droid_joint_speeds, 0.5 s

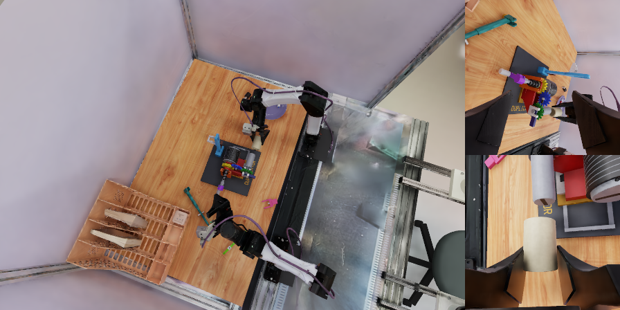R joints 3 101 68 -69 -55 -85, 253 -176 94, -17 80 -57, 95 -1 -30, 42. L joints -8 59 46 -15 13 -62, 322 191 222, 82 -34 -47, 27 -50 82, 84. Camera 214 303 1349, 10 -28 -95, -94 -34 0

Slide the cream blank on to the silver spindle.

[0.00, 0.00, 0.00, 0.00, 0.00, 0.00, 1.00, 0.00, 0.00, 0.00, 0.00, 0.00, 0.00, 0.00]
